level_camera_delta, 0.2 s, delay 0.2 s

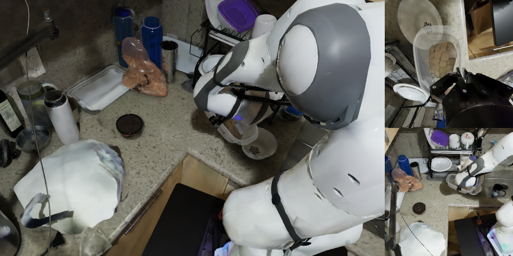R 156 699 629, -14 96 23, -76 5 -65, 14. Camera 855, 7 76 65, 100 -9 0

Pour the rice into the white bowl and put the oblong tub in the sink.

R501494501502500501486
